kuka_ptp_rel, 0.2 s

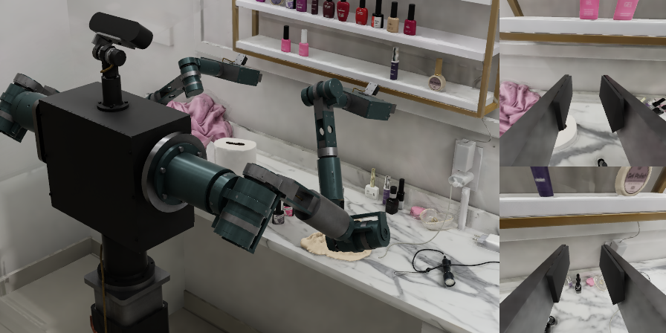R joints -41 82 65 -109 -10 89 29, 724 -251 352, 94 -15 -31, -16 -99 0, 32. L joints -137 -92 148 -108 21 99 -54, 677 167 350, 93 3 -36, 3 -100 1, 29. Torso joints 56. Base. Head 0 37. Camera -888 -1242 1061, 67 61 -43, 67 -74 0

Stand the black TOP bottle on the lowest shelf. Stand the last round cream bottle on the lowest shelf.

R: PTP_REL {A1 -0.87, A2 0.64, A3 -1.21, A4 -0.12, A5 -1.20, A6 0.05, A7 1.04}
R: GRIP(33.9)
L: PTP_REL {A1 1.62, A2 1.09, A3 1.03, A4 -1.82, A5 0.54, A6 -0.18, A7 -0.05}
L: GRIP(29.4)
